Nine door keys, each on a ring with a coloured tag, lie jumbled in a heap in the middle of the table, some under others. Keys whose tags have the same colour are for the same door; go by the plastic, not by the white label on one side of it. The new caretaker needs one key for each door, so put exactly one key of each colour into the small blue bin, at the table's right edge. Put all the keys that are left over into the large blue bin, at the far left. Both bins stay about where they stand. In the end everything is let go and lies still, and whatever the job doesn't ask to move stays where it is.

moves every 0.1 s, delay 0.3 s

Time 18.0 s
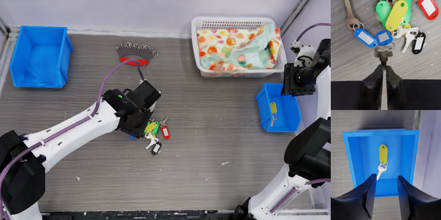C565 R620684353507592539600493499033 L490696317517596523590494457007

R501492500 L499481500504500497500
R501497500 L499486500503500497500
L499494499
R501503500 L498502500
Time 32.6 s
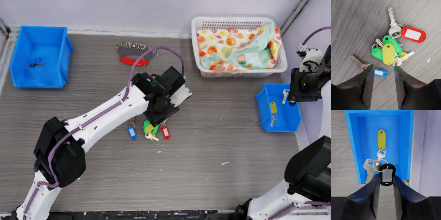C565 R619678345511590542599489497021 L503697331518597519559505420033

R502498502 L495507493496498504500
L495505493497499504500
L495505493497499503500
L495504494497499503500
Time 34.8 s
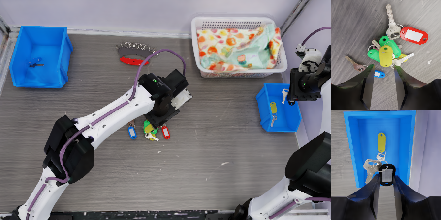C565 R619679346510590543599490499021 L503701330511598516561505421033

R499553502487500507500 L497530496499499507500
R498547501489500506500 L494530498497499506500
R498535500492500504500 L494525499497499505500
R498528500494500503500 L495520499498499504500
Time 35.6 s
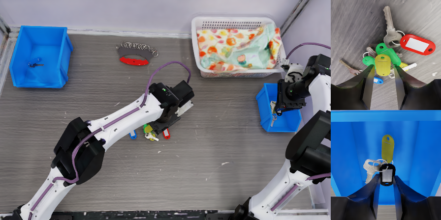C565 R619702346501597525600499500021 L502709328500598519561515422033

R499501501499500501514 L497511500499499502494
R499500501499500500512 L497510500499499502494
R499500501499500500510 L497510500499499502489
L497509500499500501489
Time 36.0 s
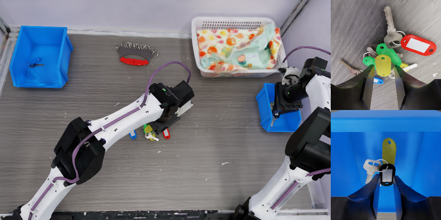C565 R619705345499597522600501500022 L502708328500598519561515422032

L498507500500500501489
L498507500499500501489
L498507499499500501494
R499501498 L498507500499500501494
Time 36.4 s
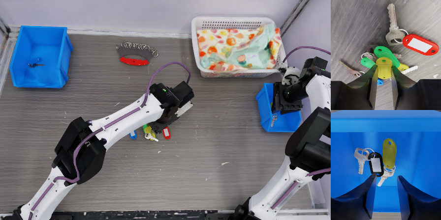C565 R619705345499597522600501500033 L502709328499598519561515422021

R499492499501500500500 L499505499500500500494
R501483500503501498500 L500503500500500500504
R502467503508501496500 L500501500
R503450505512500494500 L500498500500500499500
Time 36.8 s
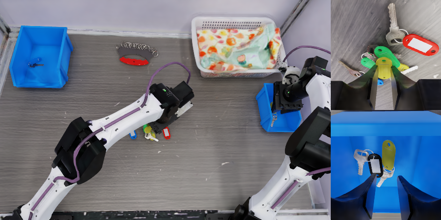C565 R619705345499598522600501500033 L502709328499598519561515422021

R503433506516500492500 L501494501501500498500
R503421505519500491500 L502489501502500498500
R502430503517500492500 L503482502503500496500
R501445501514500493500 L504475503504500495500
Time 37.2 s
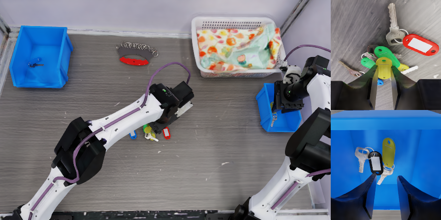C565 R619702346501597525600499500033 L502709328500598519561515423021

R500466501509500496500 L504461504506500492500
R499480500505500498500 L506447505509500490500
R499486500504500498500 L507436505510500488500
R499487500504500498500 L508427506512500486500
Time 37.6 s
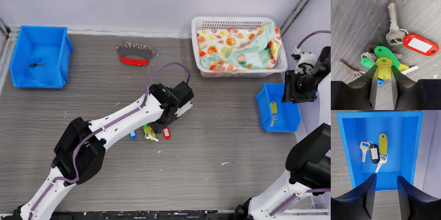C565 R620684347508592539600492499033 L502709328500598519561515423021

R500486501504500498500 L506431506511500487500
R501486500504500498500 L505439504510500488500
R500487501504500498500 L503455503507500491500
R500488501503500498500 L502466502505500494500
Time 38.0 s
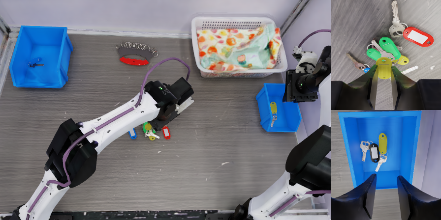C565 R620684347508592539600492499033 L503699329507596525562516424021

R500493501 L501471501504500495500
L502472501504500495500
R501503501 L501472501504500495500
R501503501 L501472501504500495500
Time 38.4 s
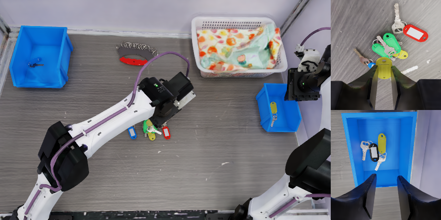C565 R620680347509591541600491499033 L504694330510596528563516424021

R501503501 L501473501504500495500
R501503500 L501476500503500496500
R501503500 L501485500502500497500
R501503501 L501495500
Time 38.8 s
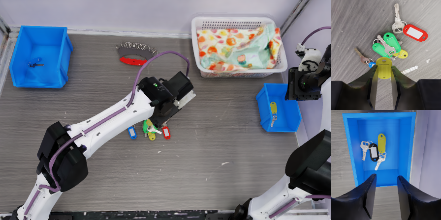C565 R620679347509590542600490499033 L504691330512595530563516424021

R501503501 L500502500
R501503501 L500504500
R501503501 L501504500
R500503500 L501504500
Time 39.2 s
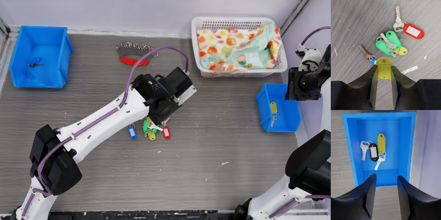C565 R620679347510590542599490499033 L504687330515594532564516425021

R500503500 L501504500
R500503500 L501505500
R500503500 L501505499
R500503500 L501505499
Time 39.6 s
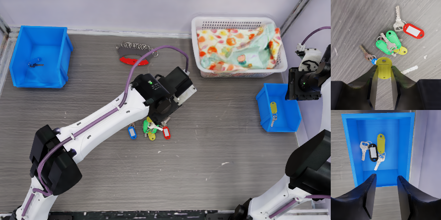C565 R620679347510590542599490499033 L504686330515594532564516425021

R500503500 L500505500
R500503500 L500505500
L500505500
L501504499
L500503499
hold
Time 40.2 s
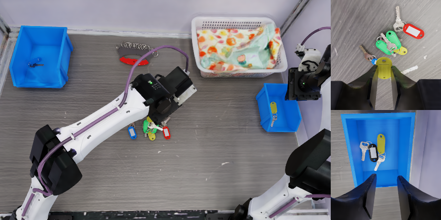C565 R620680347510590542599490499033 L504686330515594532564516425021

hold
hold
R490494495499500502500 L490494507502498499500
R481488490497500503500 L480488515503495498500
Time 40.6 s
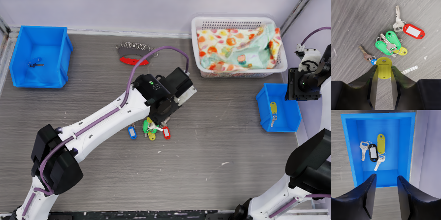C565 R620680347510590542600490499033 L504687330514594532564516425021

R463480487496499504500 L459477527505491496500
R448471486496498504500 L440464538507486494500
R432467486499497503500 L429451544510484491500
R424466485502497502500 L429443546513485490500
R420475482502497502500 L431448544513487490500
R418491478499498504500 L434458543512488491500
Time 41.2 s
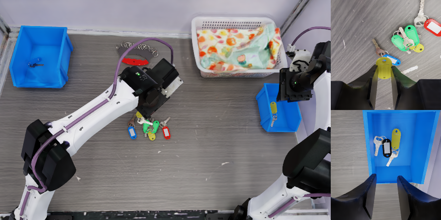C565 R610680346505593536600494501033 L492686337510594532572515432021

R420506478497499504500 L433468543511487492500
R422513479496499504500 L432472544511487492500
R424515481498500504505 L431472546512486492500
R425513485500500504505 L432469548514486491500
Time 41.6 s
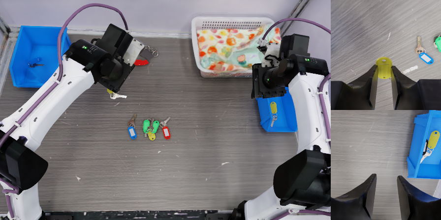C565 R583674344500592539599497509033 L468672351510589544585515450021

R425512486501500504505 L432468551516486491500
R425513487501499504500 L432473553516486492500
R425516488501499505500 L432484555514486492500
R426521489500499505500 L431493556513486493500
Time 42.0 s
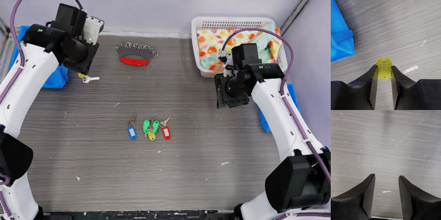C565 R557681338494595532599501516037 L444668364506586550594511469021

R430533487497498503500 L432506553510485493500
R433541484495497502500 L432512549510484494500
R451542483492498498500 L450522538504489495500
R468538484491499495500 L467530529498494496500
